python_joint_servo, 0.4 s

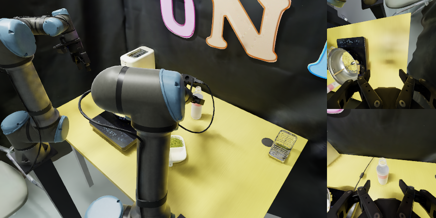R joints -59 -110 -119 6 75 14, 671 -141 175, 75 13 -64, 17 -98 0, 87. L joints -49 -88 -108 -84 77 222, 437 437 225, 1 -26 -96, 0 96 -26, 87. Camera -120 -666 912, 56 52 -65, 67 -75 -2
right.servo_j([-1.031, -1.926, -2.081, 0.112, 1.313, 0.242])
right.gripper.move(0.087)
left.servo_j([-0.848, -1.529, -1.885, -1.464, 1.345, 3.874])
left.gripper.move(0.087)

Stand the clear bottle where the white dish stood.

right.servo_j([-1.041, -1.991, -2.035, 0.134, 1.320, 0.235])
right.gripper.move(0.088)
